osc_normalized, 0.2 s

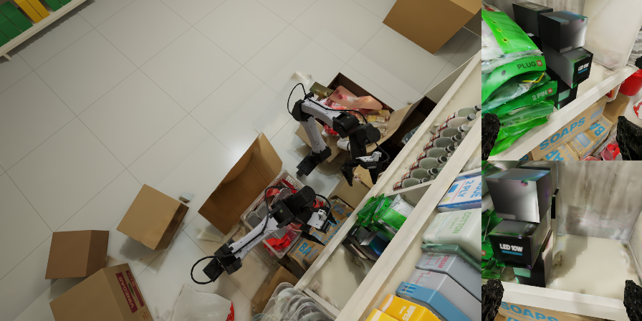R 218 9 692, 97 13 -22, 14 -99 2, 94. L 198 251 712, 74 -64 -23, -65 -76 1, 94. Camera -10 -227 1640, -21 22 -95, 73 69 0

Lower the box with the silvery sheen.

[0.059, 0.213, 0.027, 0.000, -0.036, -0.020, -1.00, 0.002, 0.004, -0.002, -0.003, 0.002, -0.004, -1.00]
